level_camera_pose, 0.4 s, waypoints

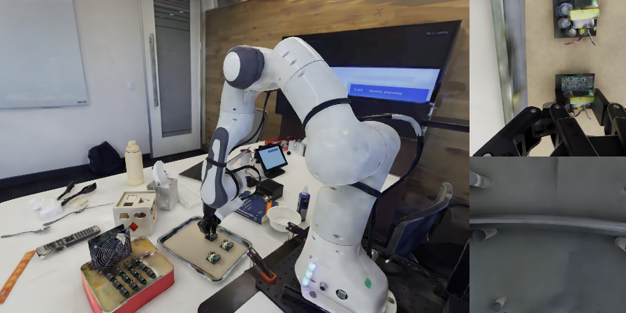R -64 638 779, 0 100 -1, -59 -1 -81, 33. Camera 664, 2 35 94, 100 -6 0
R484659445500600499441499419033

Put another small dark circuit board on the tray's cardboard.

R485659445500600499441499419000
